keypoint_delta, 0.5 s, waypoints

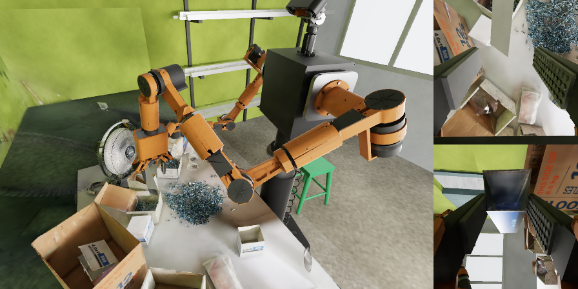R -285 543 660, -20 4 -98, -5 100 5, 40. L -203 469 516, -16 97 19, 82 2 57, 54. Base. Camera 868, 0 56 83, 100 0 0

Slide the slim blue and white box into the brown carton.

R504512505499507501505482497 L501500504513498503502502503 B500500500
